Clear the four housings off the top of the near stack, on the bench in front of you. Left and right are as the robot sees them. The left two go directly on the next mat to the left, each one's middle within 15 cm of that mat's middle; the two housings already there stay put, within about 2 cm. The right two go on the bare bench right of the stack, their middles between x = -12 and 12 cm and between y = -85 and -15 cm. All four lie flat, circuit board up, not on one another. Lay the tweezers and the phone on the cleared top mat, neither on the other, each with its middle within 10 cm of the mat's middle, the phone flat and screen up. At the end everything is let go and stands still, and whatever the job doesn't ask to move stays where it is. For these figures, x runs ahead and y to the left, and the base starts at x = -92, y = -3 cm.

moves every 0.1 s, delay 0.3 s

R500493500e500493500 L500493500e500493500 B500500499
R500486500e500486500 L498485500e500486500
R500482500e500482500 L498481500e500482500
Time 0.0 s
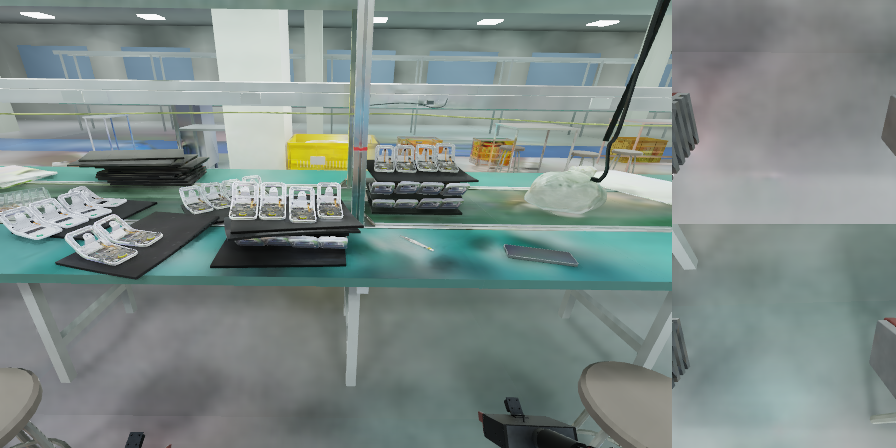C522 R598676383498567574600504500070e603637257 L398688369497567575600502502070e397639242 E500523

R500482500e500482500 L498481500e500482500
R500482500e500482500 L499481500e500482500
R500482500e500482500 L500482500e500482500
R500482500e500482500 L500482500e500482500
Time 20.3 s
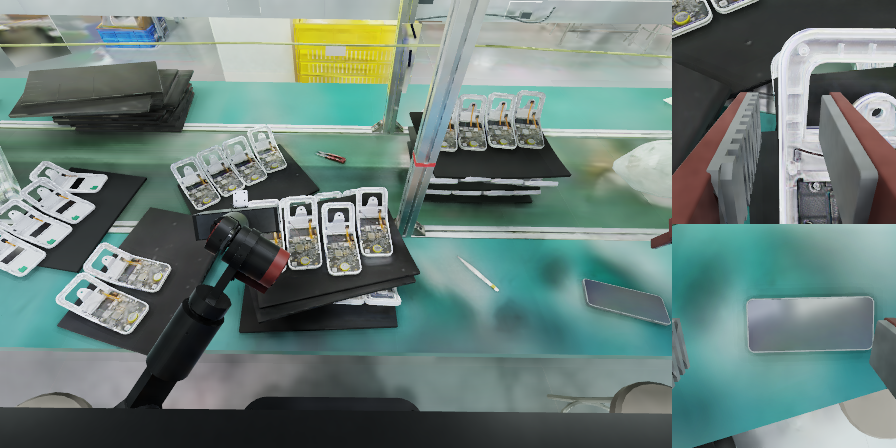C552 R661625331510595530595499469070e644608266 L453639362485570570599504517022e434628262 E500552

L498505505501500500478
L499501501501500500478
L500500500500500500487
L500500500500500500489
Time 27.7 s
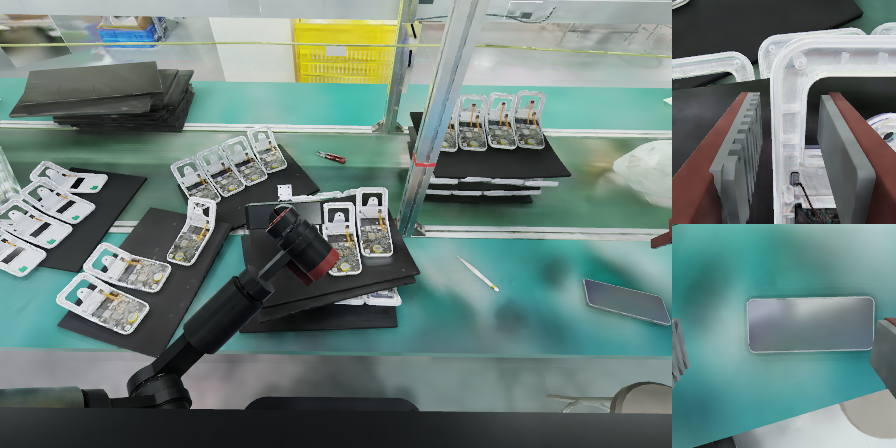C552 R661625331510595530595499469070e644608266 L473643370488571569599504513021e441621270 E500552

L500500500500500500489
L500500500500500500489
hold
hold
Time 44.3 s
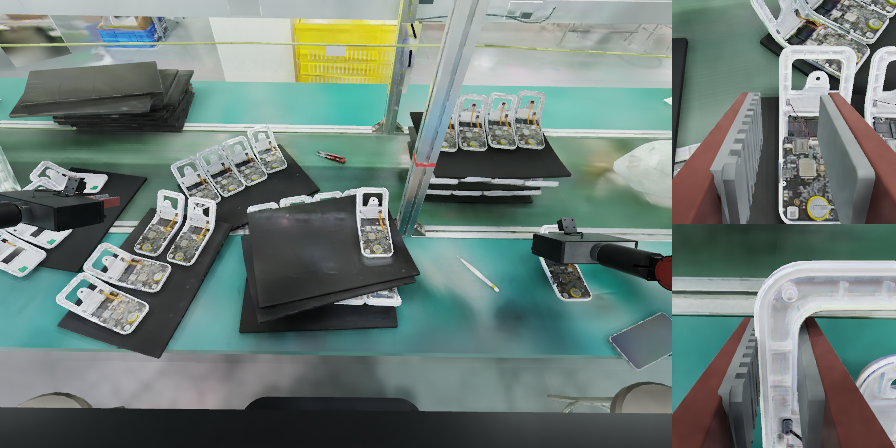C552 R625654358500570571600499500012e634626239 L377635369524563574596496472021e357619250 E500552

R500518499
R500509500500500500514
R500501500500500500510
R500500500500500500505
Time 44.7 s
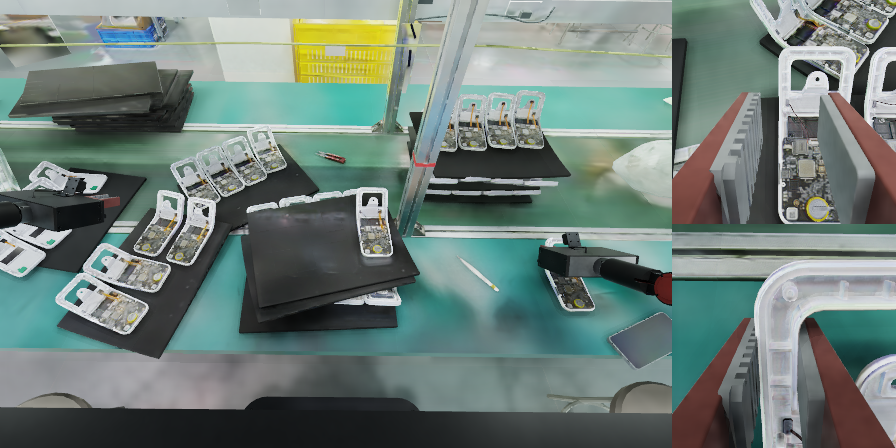C552 R631666357501570571600499500012e635625234 L377635369524563574596496472021e357619250 E500552

hold
hold
hold
hold
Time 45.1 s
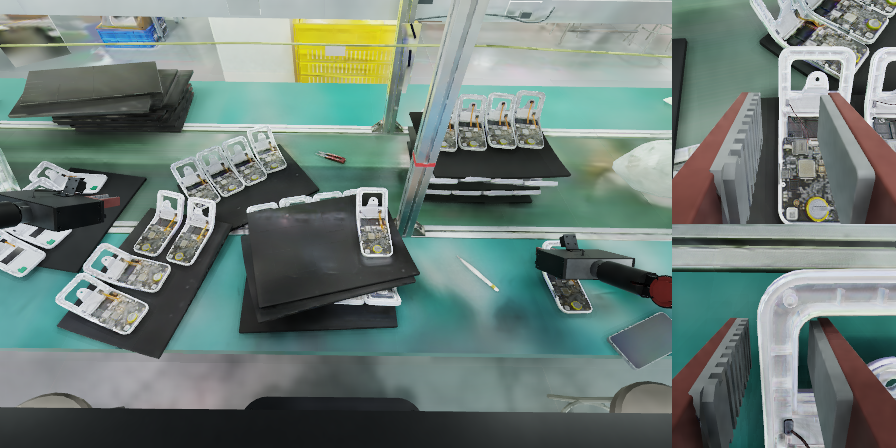C552 R631667357501570571600499500022e635625233 L377635369524563574596496472021e357619250 E500552

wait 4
R500492492
R500484484
R492472480
R485464478
R469466485
R456469494
R448477502
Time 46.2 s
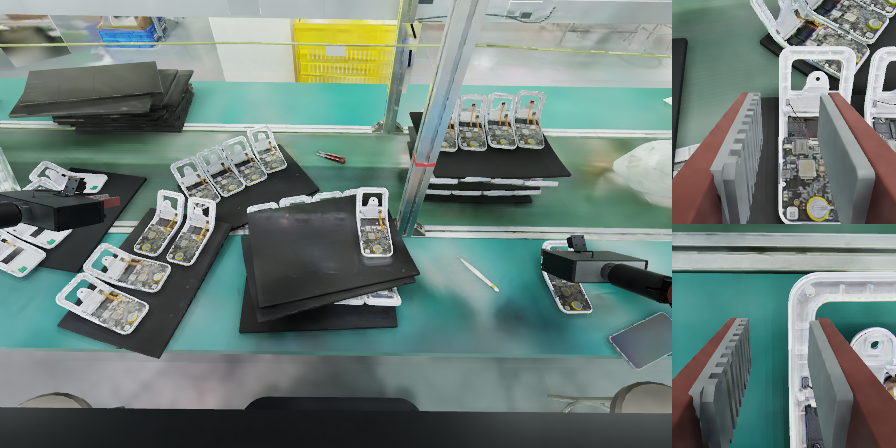C552 R627658351500570571600500500022e636625231 L377635369524563574596496472021e357619250 E500552

R443484506
R442486508
R441486509
R441487509
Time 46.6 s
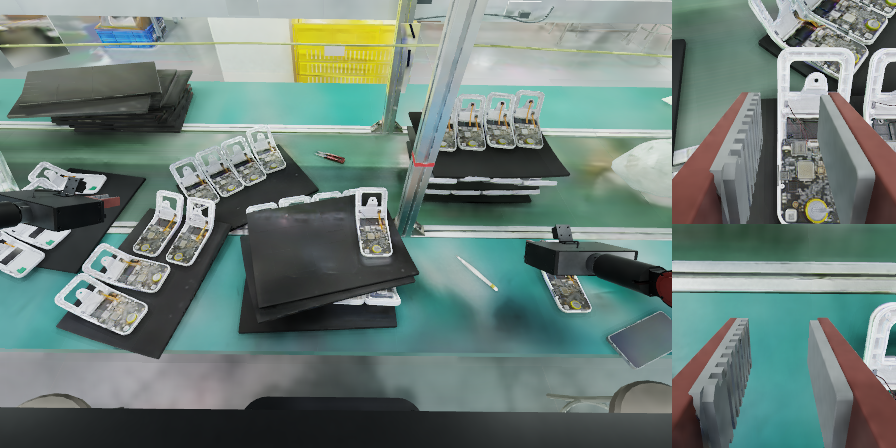C552 R609646349501570571600499500022e629628238 L377635369524563574596496472021e357619250 E500552

R442487508
R441487509
R441488509
R443489510500499500500
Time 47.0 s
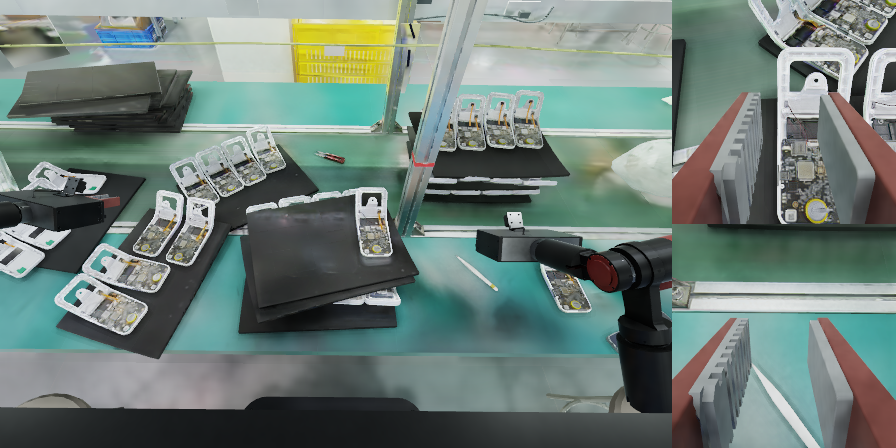C552 R580640353501570571600499500022e610632254 L377635369524563574596496472021e357619250 E500552

R441491512
R441495515499498501500
R442496517499497501500
R443498518499497501500
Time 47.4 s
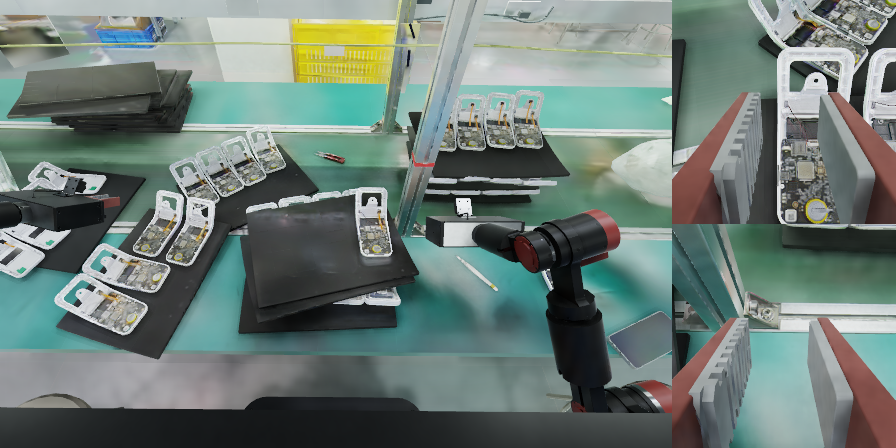C552 R556637358500570571600499500022e591630265 L377635369524563574596496472021e357619250 E500552

R443500518498498502500
R450500517499498501500
R455499515500498501500
R468500511
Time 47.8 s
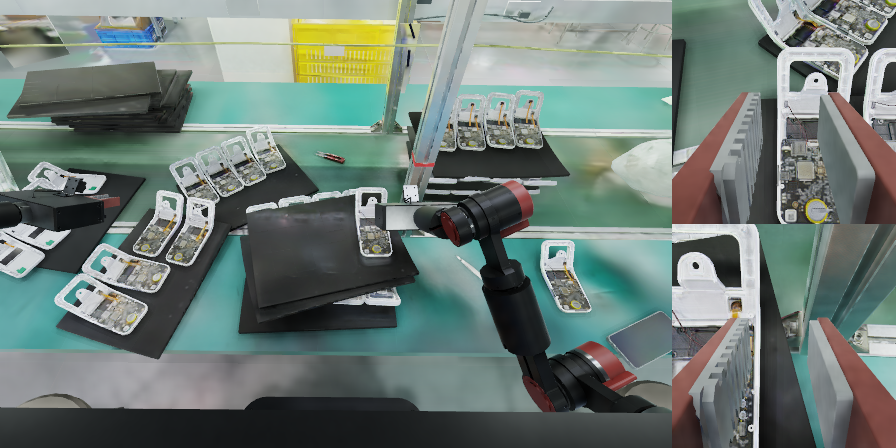C552 R534637365497572569600501504022e577625272 L377635369524563574596496472021e357619250 E500552

R478499507499498501500
R489499504
R497499501
hold
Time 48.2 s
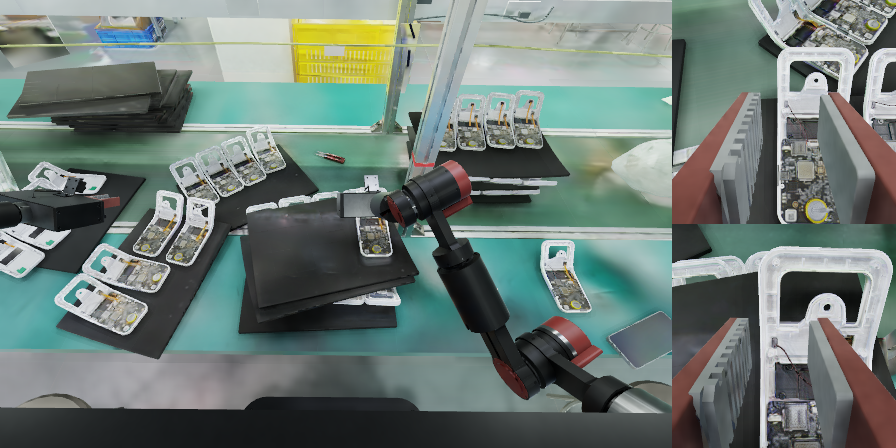C552 R517637370494572569600503506022e566619277 L377635369524563574596496472021e357619250 E500552

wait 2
R498505507501502500500
R497511514502504500500
R498513514
R499512512
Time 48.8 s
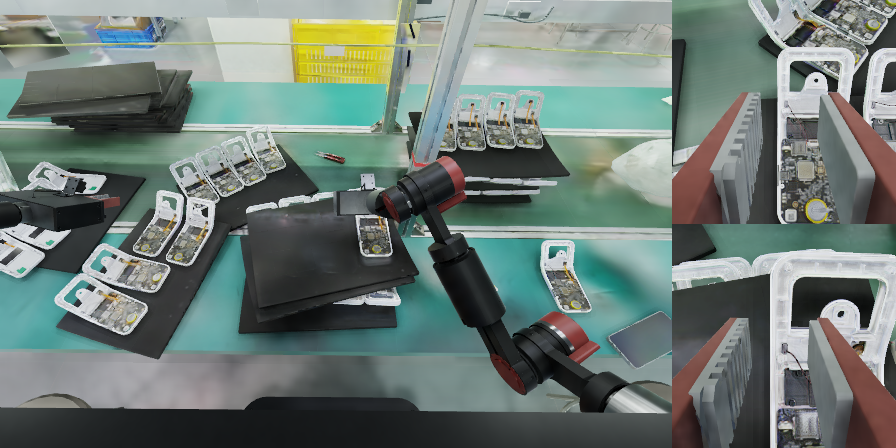C552 R516637372494573568600503506022e565617278 L377635369524563574596496472021e357619250 E500552

R500506507
R500501502
hold
hold
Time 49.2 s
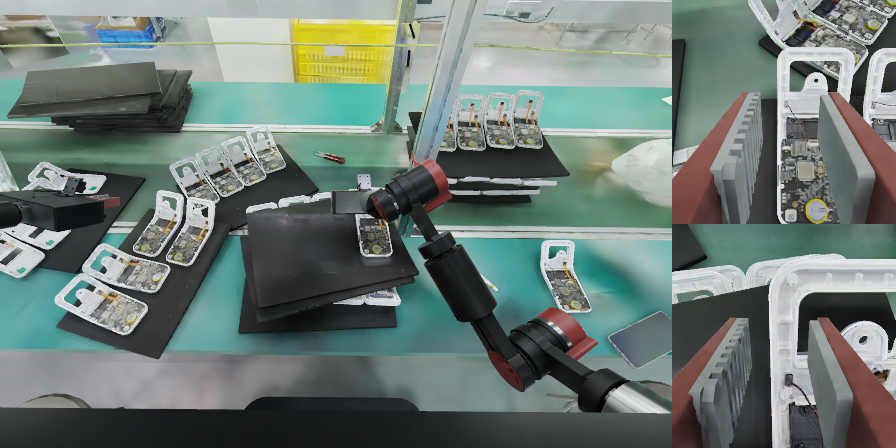C552 R515642377496572570600502503022e564616279 L377635369524563574596496472021e357619250 E500552

hold
R500505504
R500509509
R500510510
R500509509
R500505505500500500478
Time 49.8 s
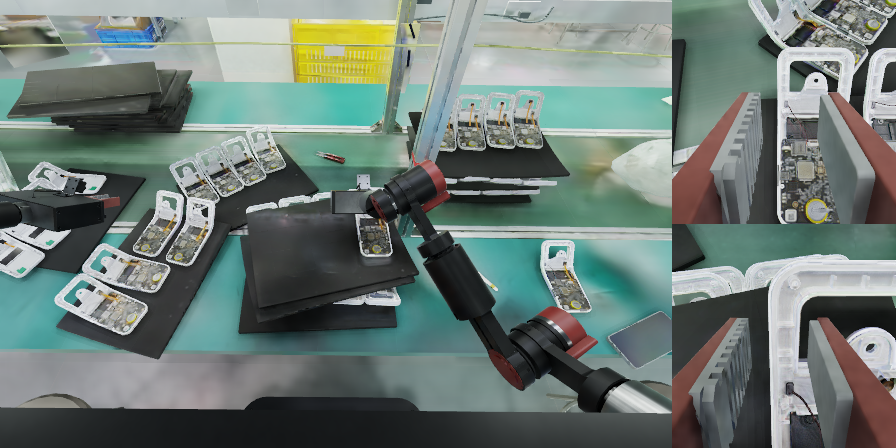C552 R515644379496572570600503504022e564616280 L377635369524563574596496472021e357619250 E500552

R500501501500500500478
R500499500500500500488
R500499500500500500488
R500500500500500500488
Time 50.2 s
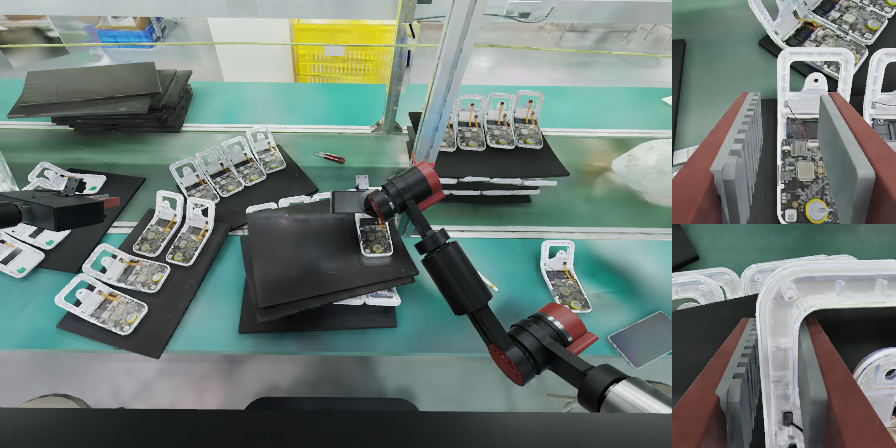C552 R515647381496572570600502504013e564615280 L377635369524563574596496472021e357619250 E500552

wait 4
R499489498
R498478495
R501478478501502499490
R504482461502503498490
R515492453503503498490
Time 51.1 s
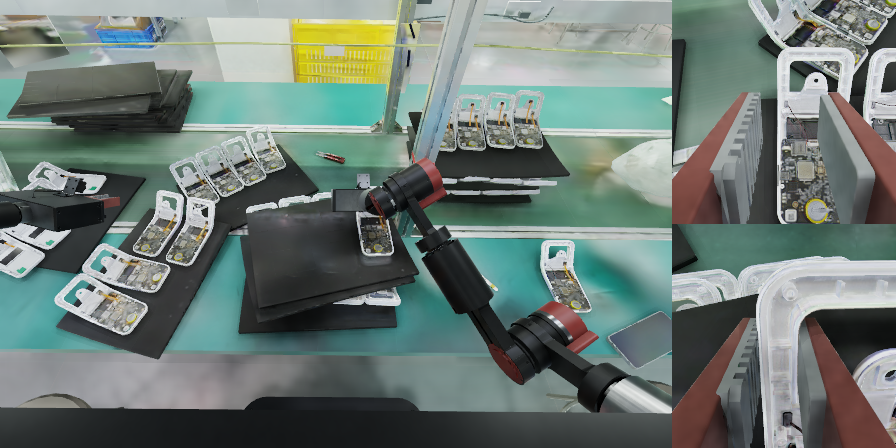C552 R515642381496572570600503503012e564616279 L377635369524563574596496472021e357619250 E500552

R526499452503503498490
R543504471
R556505490
R561503498
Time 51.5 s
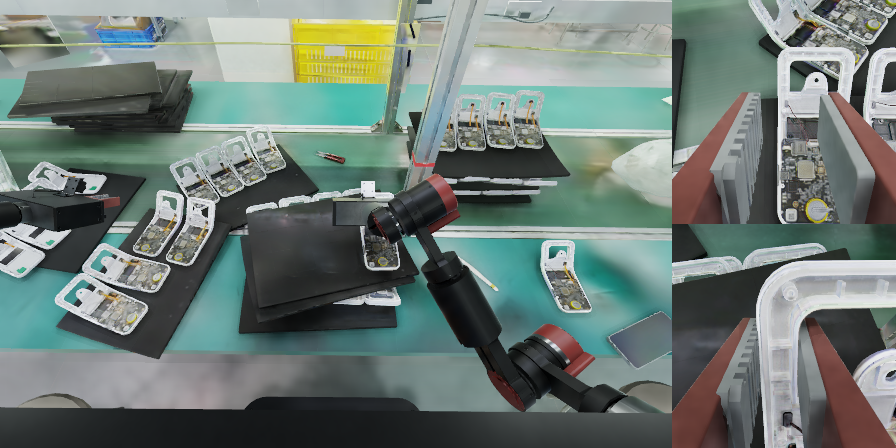C552 R518637365500569572600501499012e566621273 L377635369524563574596496472021e357619250 E500552

R561504499
R561505500
R560505500
R560509500
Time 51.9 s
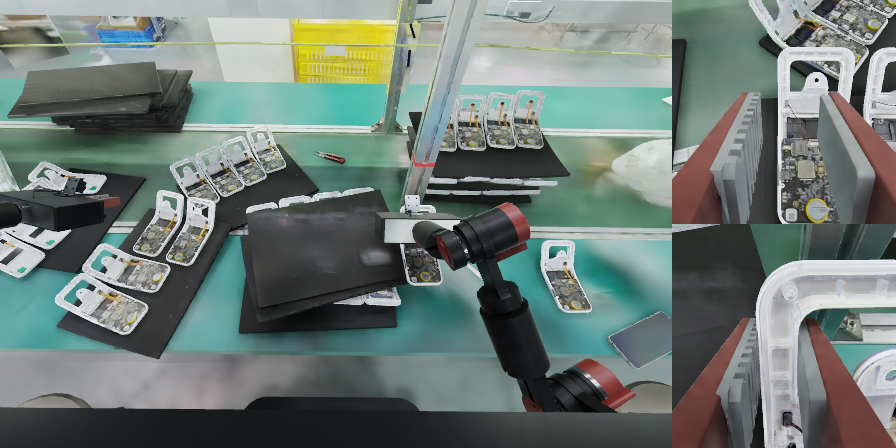C552 R545638359501569573600500499012e582630264 L377635369524563574596496472021e357619250 E500552

R559512499
R559517498
R557518499
R558519499
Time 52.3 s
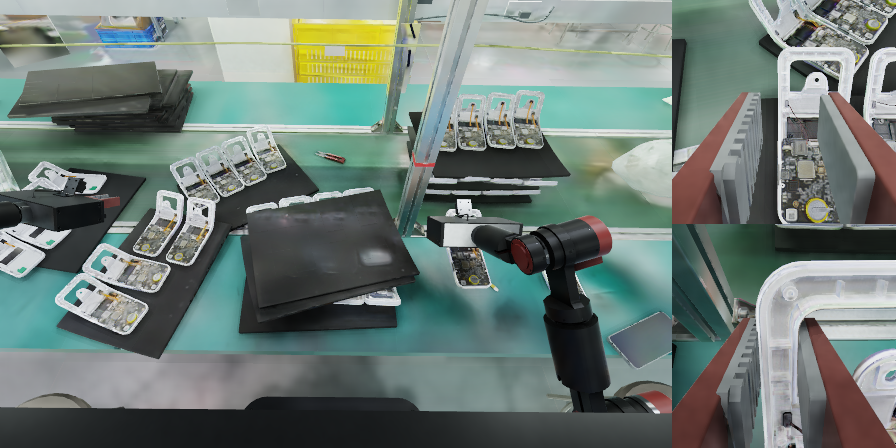C552 R570642359501569572600500498012e600633257 L377635369524563574596496472021e357619250 E500552

R558520498
R551524498
R547526499
R527527499
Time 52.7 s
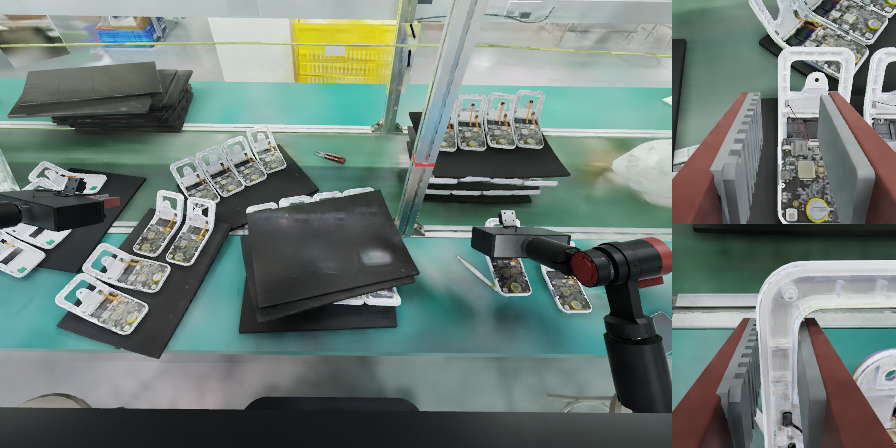C552 R592649358501569573600500499012e614633248 L377635369524563574596496472021e357619250 E500552

R508529498
R500523499
R500517500
R500509500500500499514
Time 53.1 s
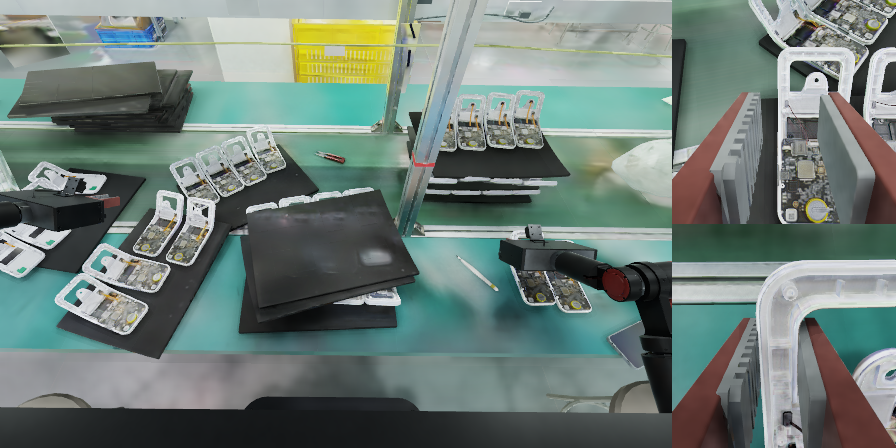C552 R607661358502569573600499498012e624631239 L377635369524563574596496472021e357619250 E500552

R500502500500500500510
R500500500500500500505
hold
hold
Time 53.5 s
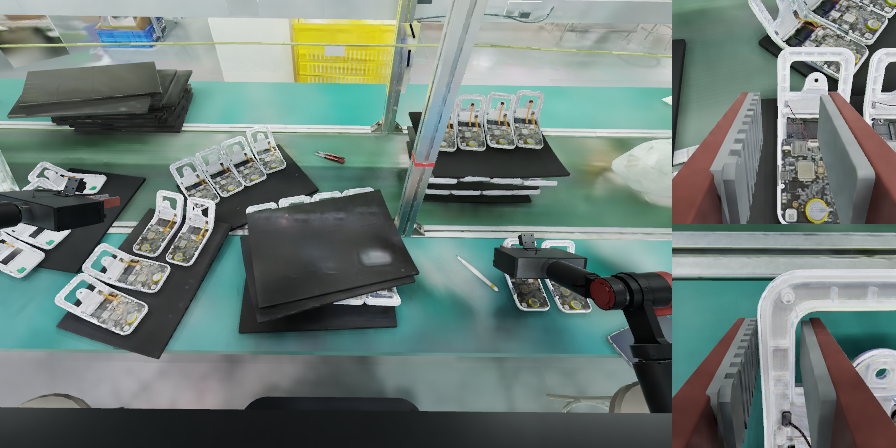C552 R607666358502569573600499498020e623631237 L377635369524563574596496472021e357619250 E500552

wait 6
R499491491
R499482482
R492479483495493498500
R486478485489487496500
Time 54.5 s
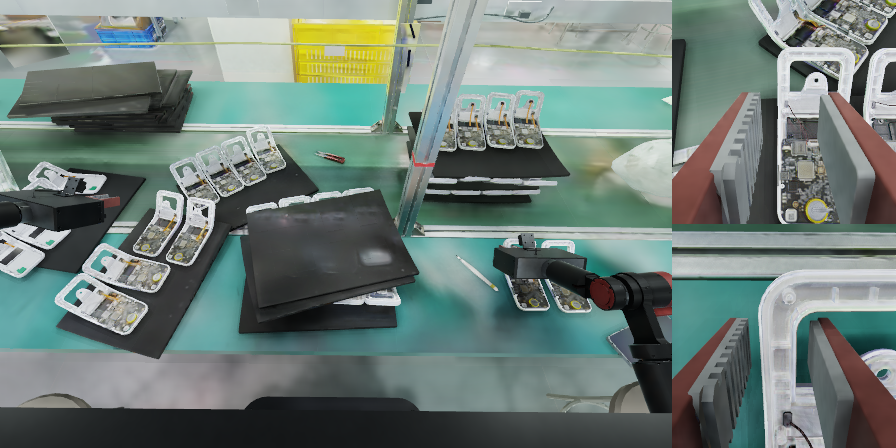C552 R607665357502569573600499498022e623631237 L377635369524563574596496472021e357619250 E500552

R479487490485482495500
R473497495483479494500
R476503497482478494500
R480504499483478495500
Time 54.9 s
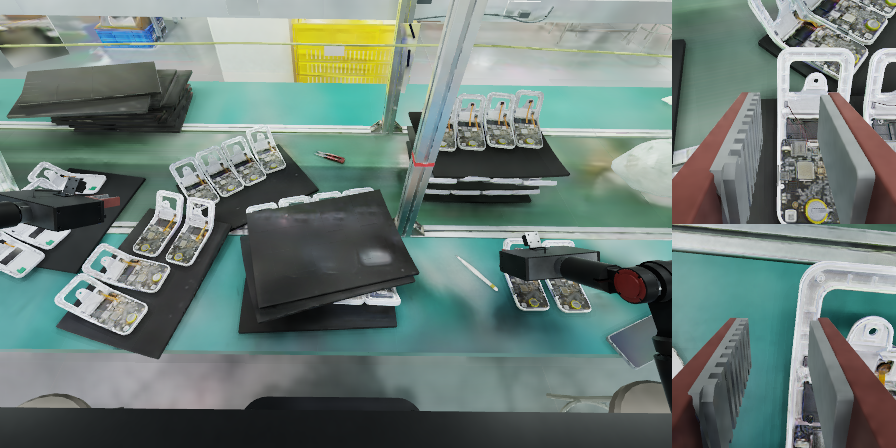C552 R602658350496577564599495512022e627629242 L377635369524563574596496472021e357619250 E500552

R483507498484481495500
R483506499486483495500
R486506499490487497500
R491505499493492498500
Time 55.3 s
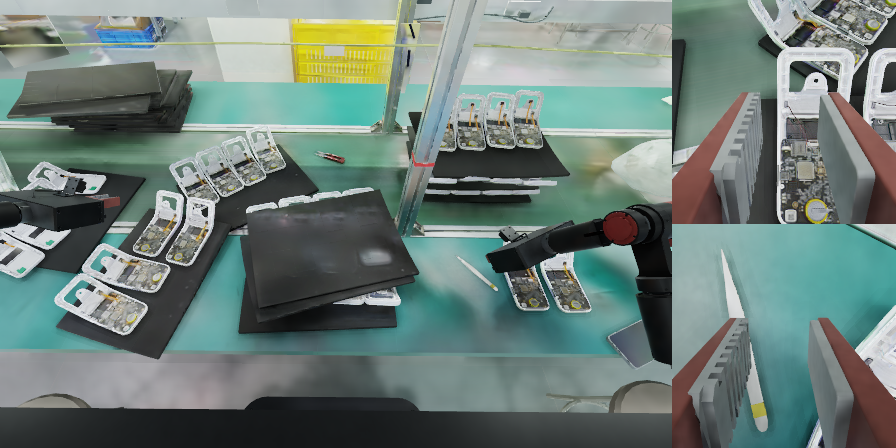C552 R592660348486593534587495548022e626623263 L377635369524563574596496472021e357619250 E500552

R495501500497496499500
hold
hold
hold
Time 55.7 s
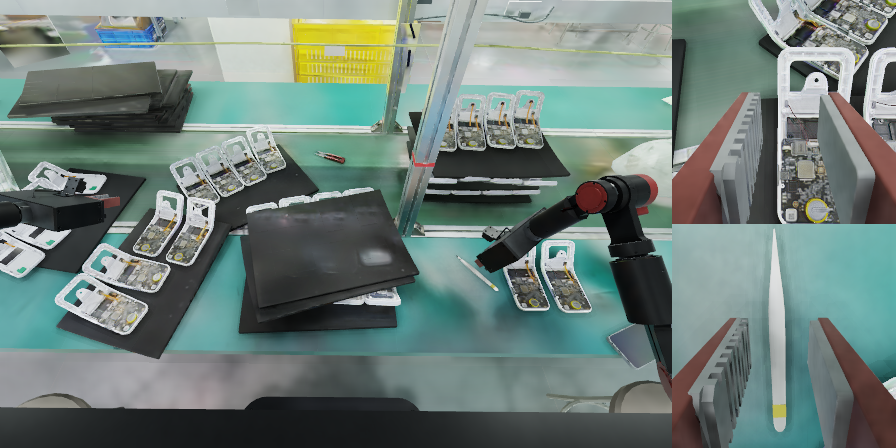C552 R587663348486597521580499560022e623620272 L377635369524563574596496472021e357619250 E500552

R502509497
R505518495499499500500
R504523495
R503525497
R502519498
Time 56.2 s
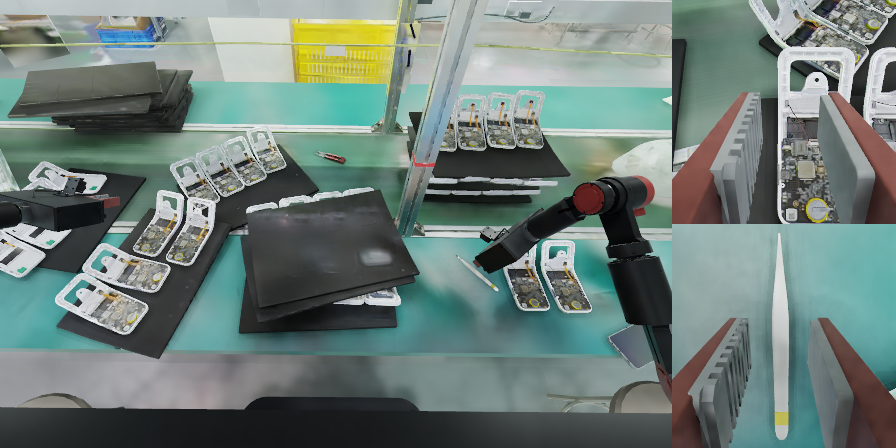C552 R588666347485597521579499561022e623621271 L377635369524563574596496472021e357619250 E500552

R500513499
R499506500500500501478
R500501500500500501478
R501500500500500500488
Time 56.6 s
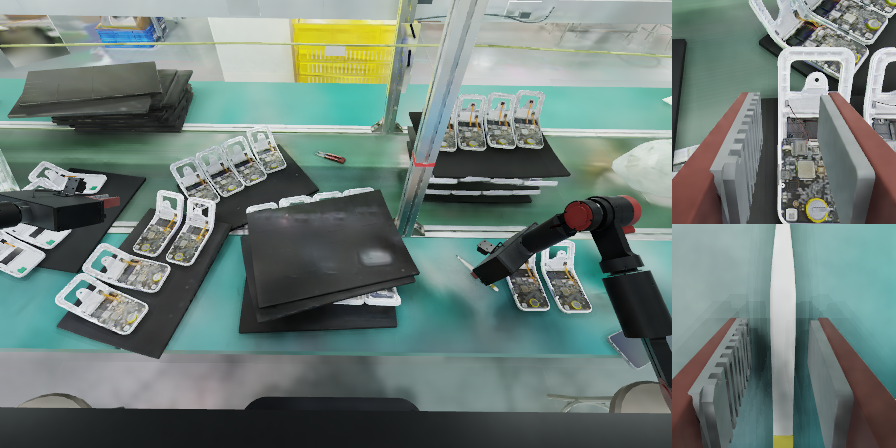C552 R589674346485597521579499561022e623623268 L377635369524563574596496472021e357619250 E500552

R500500500500500500492
R500500500500500500492
R500500500500500500492
hold
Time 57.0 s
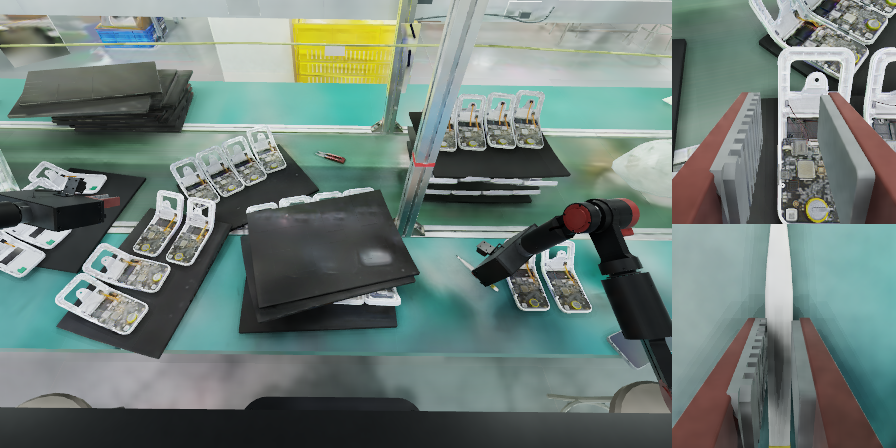C552 R589675346485597521579500561009e623623268 L377635369524563574596496472021e357619250 E500552

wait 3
R498488500
R497477500
R482470503
R467465506499501500492
R455464507499502501492
R449464508
R445469507500501501492
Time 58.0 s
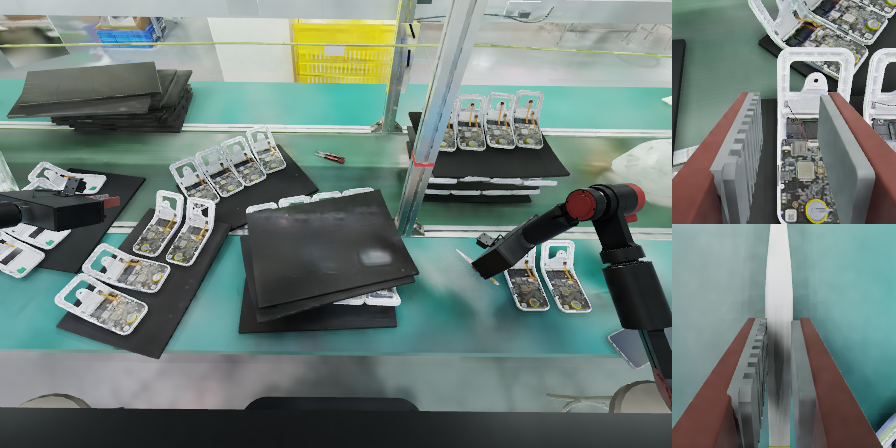C552 R584665346485597520580500560009e620621272 L377635369524563574596496472021e357619250 E500552

R443474507500502501492
R438481507500502501492
R437486507500502501492
R437491509499502501492
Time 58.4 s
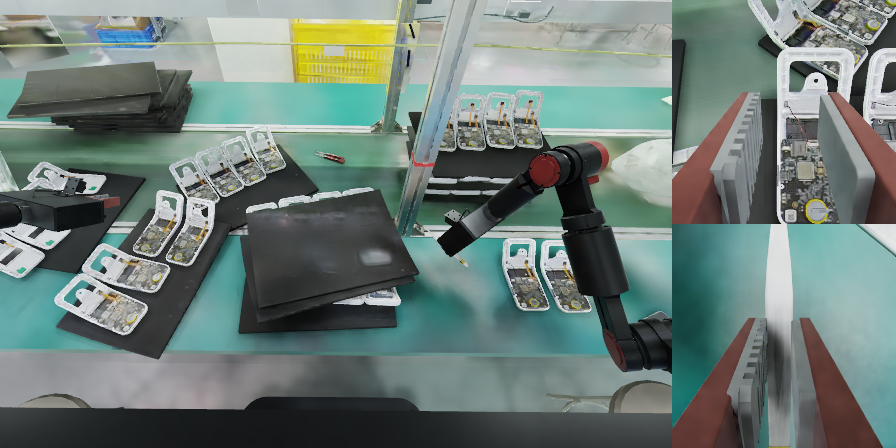C552 R562651350484597520582502558009e605617285 L377635369524563574596496472021e357619250 E500552

R436494511499502501492
R440497514500503502492
R442499518499504502492e451476506
R461509513499503501492e464485500
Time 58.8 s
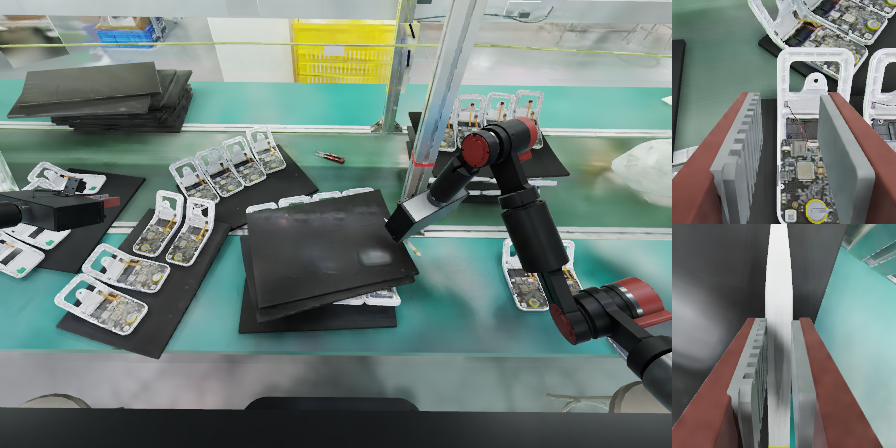C552 R532647355483597519584504554009e584609293 L377635369524563574596496472021e357619250 E500552

R475517506500502501492
R490517503
R497514500
R499507500500500500516
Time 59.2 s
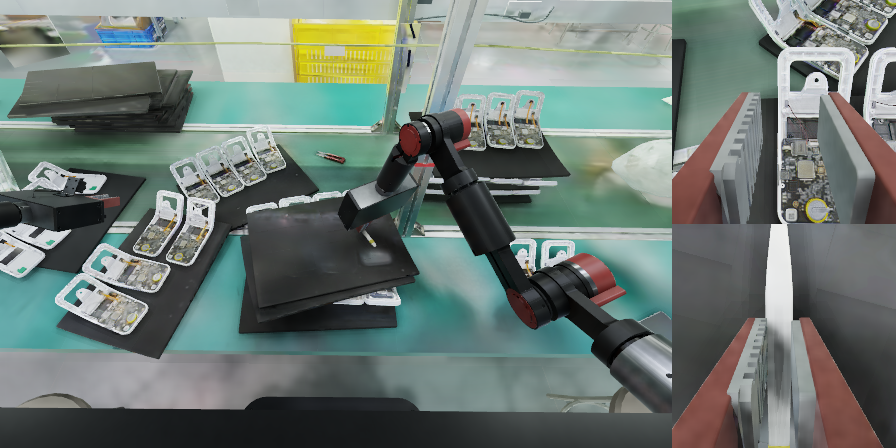C552 R515649361482596520586506550009e570603295 L377635369524563574596496472021e357619250 E500552

R500501500500500500516
R500500500500500500511
hold
hold
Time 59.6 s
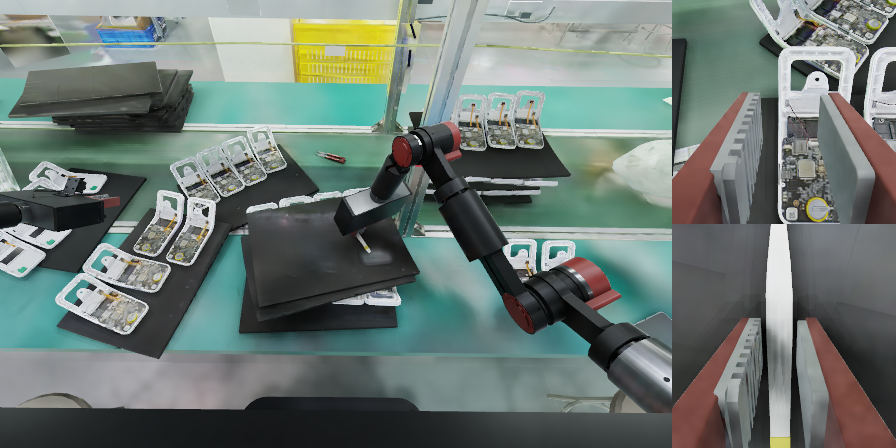C552 R514654361482596520587506549018e569604294 L377635369524563574596496472021e357619250 E500552

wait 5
R501489498
R502478497
R507479486504507507500
R512483475508515514500
R518489468508517517500
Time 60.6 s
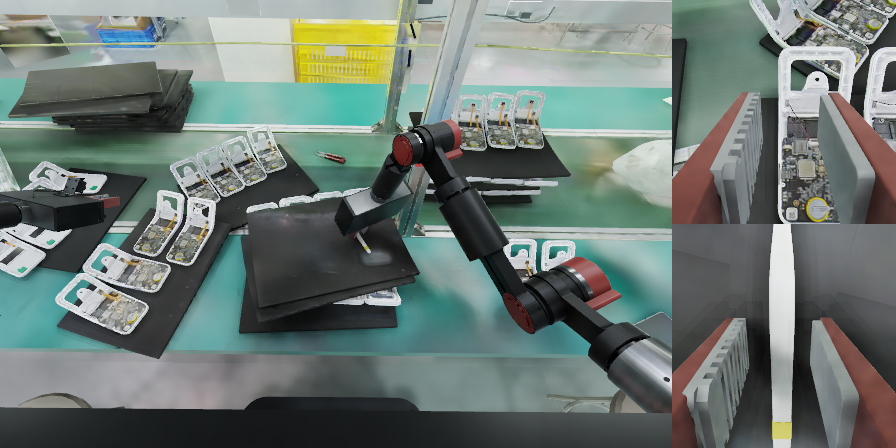C552 R514650360482596520587506549024e570607291 L377635369524563574596496472021e357619250 E500552

R520491466509517518500e518549441
R529496465509518518500e520546431
R536498463509519518500
R543502464508517517500
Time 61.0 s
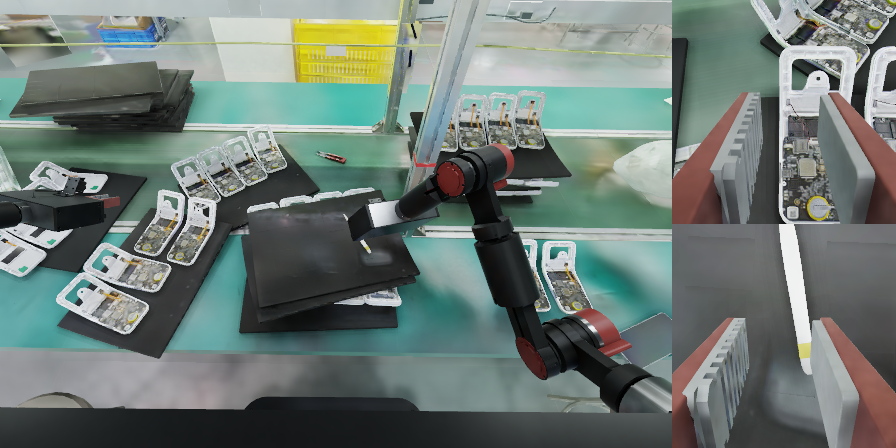C552 R520643348466586538593523529024e579622274 L377635369524563574596496472021e357619250 E500552

R549505466507516516500
R553507469507515514500
R553508470506514513500
R555511470505514513500
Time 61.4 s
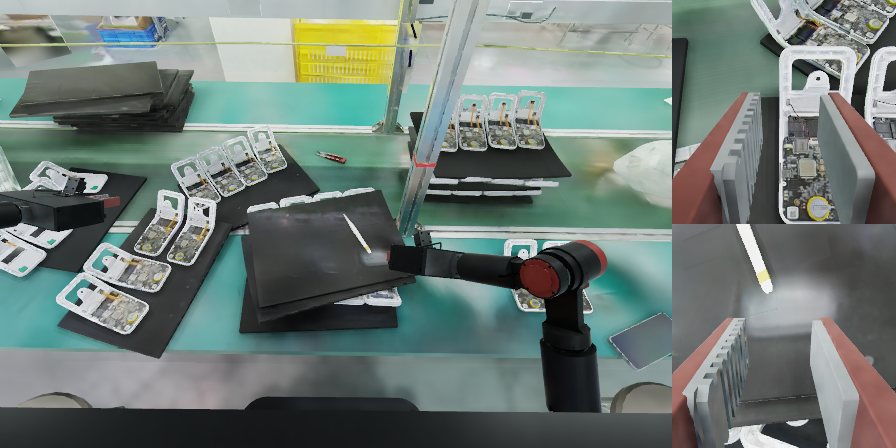C552 R535642335458571557590543512024e589635245 L377635369524563574596496472021e357619250 E500552

R554508471506514513500
R554509471506514513505
R554509471506514513505
R554510470506514513500
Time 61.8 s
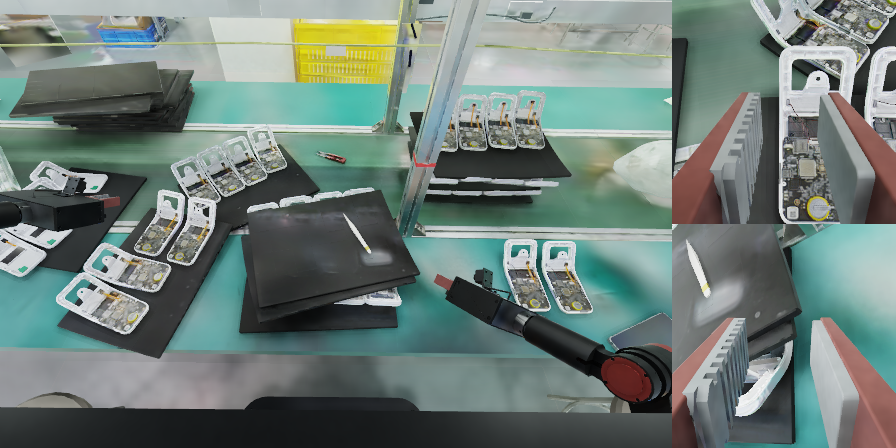C552 R557644323459555573579561499024e605631206 L377635369524563574596496472021e357619250 E500552

R541503476506511513500
R532506483502508508500
R537511480502509507500
R528504487503506505500
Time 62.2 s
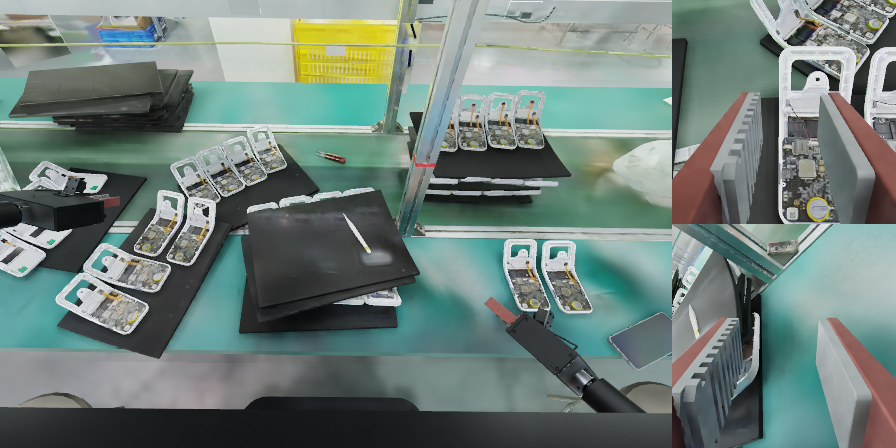C552 R581646310466536587562578492029e630606183 L377635369524563574596496472021e357619250 E500552

R535503483505507505500
R548505476507512511500
R553506472507512512500
R553508475507513513505
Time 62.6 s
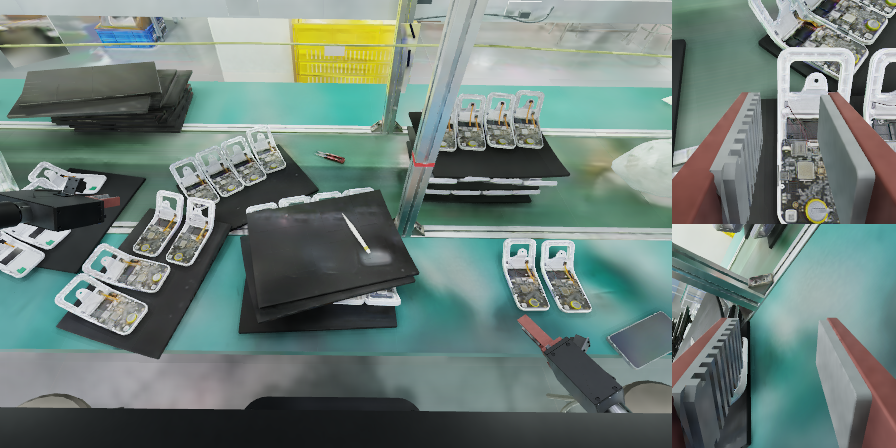C552 R593649304473530591554584488029e654590190 L377635369524563574596496472021e357619250 E500552

R553511475507514512505
R553517479507513512500
R553521483507513512500
R551527487506513511500
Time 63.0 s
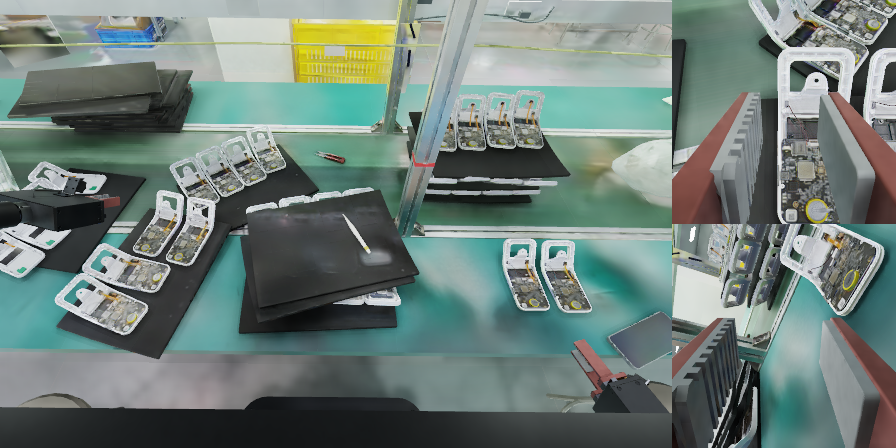C552 R619652292490514598531594490033e657586190 L377635369524563574596496472021e357619250 E500552

R549532491506512511500
R542530495505510510500
R537527497505509508500
R526520498504507505500
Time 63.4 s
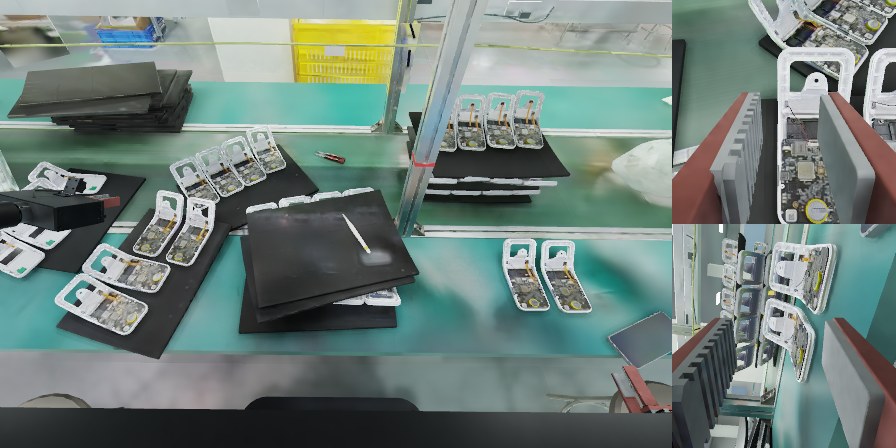C552 R639662286505505600514599494033e652593189 L377635369524563574596496472021e357619250 E500552

R517514498502505504500
R507506500501502503500
R502501501
hold
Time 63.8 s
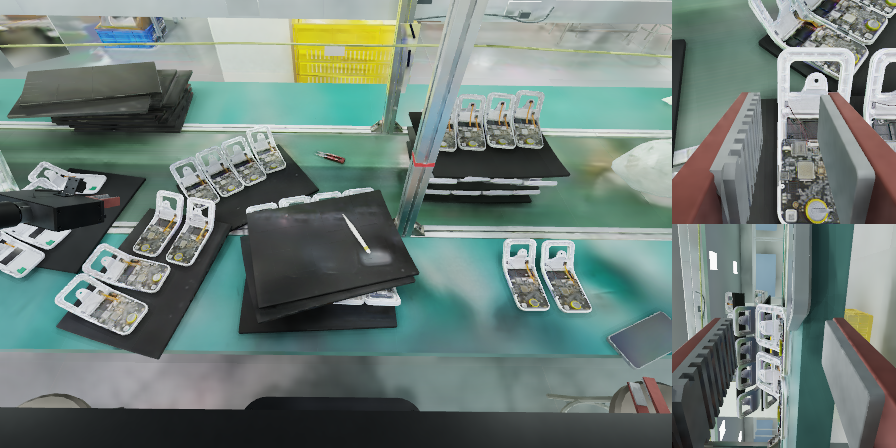C552 R653672284517500599502600500033e645604191 L377635369524563574596496472021e357619250 E500552

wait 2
R501499507
R503499515
R503500518500500500492
R504499519500500499492
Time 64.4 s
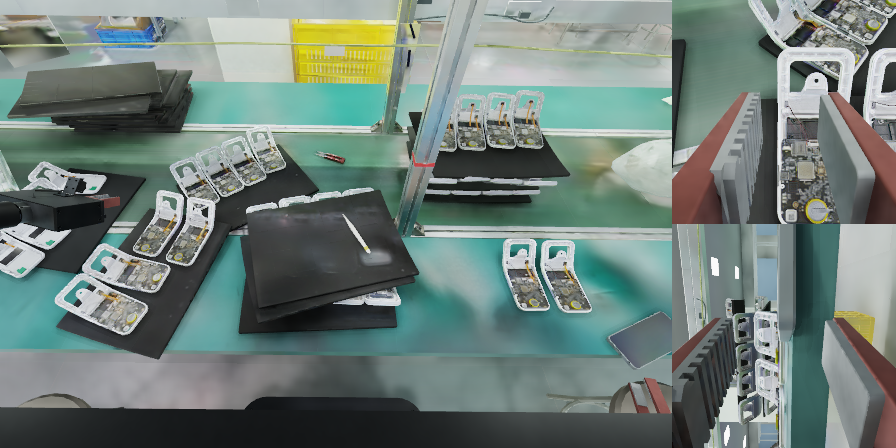C552 R654674285518500598501600500033e644606193 L377635369524563574596496472021e357619250 E500552

R503499515500500500492
R502499512500500500495
R501500507500500500476
R501500502500500500477
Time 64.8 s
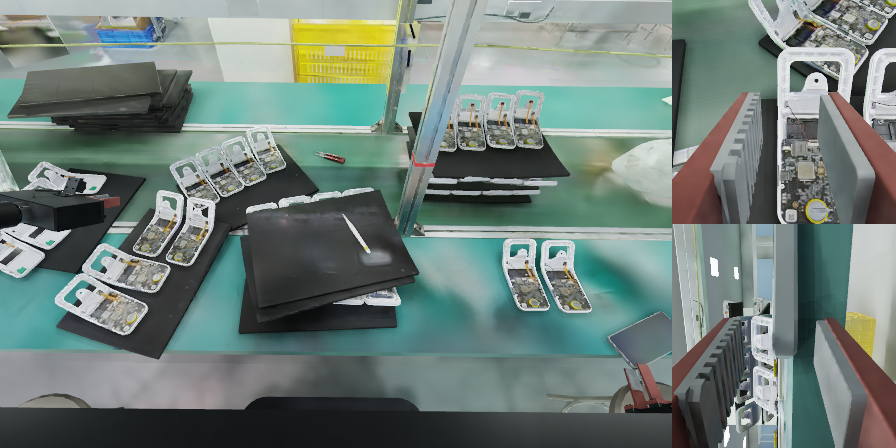C552 R655674292518500598501600500025e645607195 L377635369524563574596496472021e357619250 E500552

R500500500500500500487
R500499500500500500492
R500499500500500499492
R500500500500500499492
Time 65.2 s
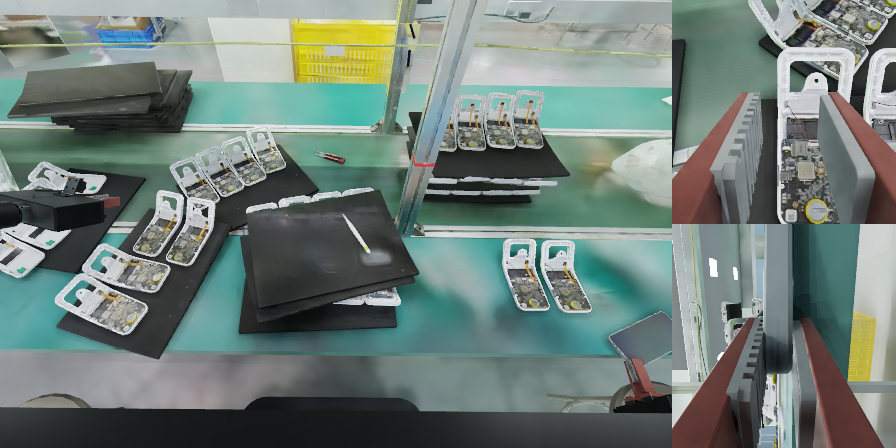C552 R656674294518500598500600500009e645607196 L377635369524563574596496472021e357619250 E500552

hold
hold
hold
hold
